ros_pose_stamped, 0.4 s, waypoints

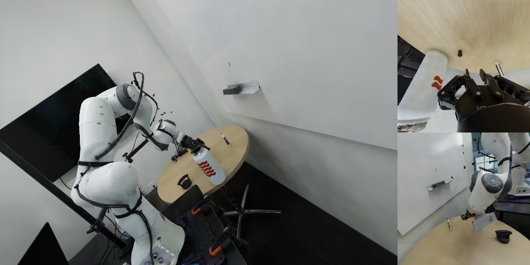R 377 452 108, 46 -38 -81, 63 78 0, 38. Camera 251 -608 654, 13 92 -36, 78 -32 -54
pose: {position: {x: 0.3772, y: 0.4520, z: 0.1078}, orientation: {x: 0.316, y: 0.896, z: -0.106, w: 0.294}}
gripper: {position: 0.0375}

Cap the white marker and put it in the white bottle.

pose: {position: {x: 0.3447, y: 0.4215, z: 0.0607}, orientation: {x: 0.375, y: 0.907, z: -0.071, w: 0.175}}
gripper: {position: 0.0383}
